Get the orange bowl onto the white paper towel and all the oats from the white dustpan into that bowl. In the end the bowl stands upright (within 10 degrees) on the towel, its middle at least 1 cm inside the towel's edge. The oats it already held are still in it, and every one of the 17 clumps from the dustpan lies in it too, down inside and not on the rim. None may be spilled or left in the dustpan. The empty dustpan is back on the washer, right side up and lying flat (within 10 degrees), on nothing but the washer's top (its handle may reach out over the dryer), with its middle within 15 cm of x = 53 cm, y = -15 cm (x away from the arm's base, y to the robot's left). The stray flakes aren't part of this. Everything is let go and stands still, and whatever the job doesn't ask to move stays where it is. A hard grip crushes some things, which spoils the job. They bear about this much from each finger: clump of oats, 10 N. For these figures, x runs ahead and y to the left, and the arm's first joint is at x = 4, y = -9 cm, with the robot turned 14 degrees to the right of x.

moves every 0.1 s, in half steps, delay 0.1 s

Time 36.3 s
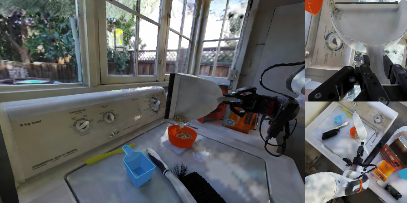C516 R570527379404494529500402480028e661426307

R492476447543496478490
R491480443543496478490
R494486446536494480490
R499494451529496482490
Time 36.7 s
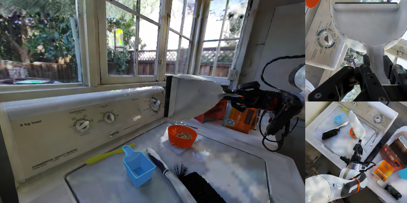C516 R568522374404495527494408461028e666424304

R501500458524496483490
R503504463519496485490
R503508465517496486490
R504508468515496486490
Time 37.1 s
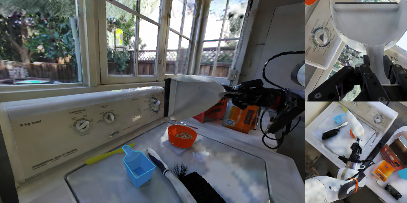C516 R567520371403496526491413452028e669422302

R503512470512496487490
R505512472510496488490
R506512475508496488490
R505514477507496490490
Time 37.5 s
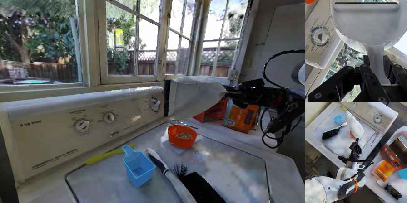C516 R566520370403496525490414449028e670422301

R505514477506498489490
R505514478506498489490
R506510481505498491490
R506502487
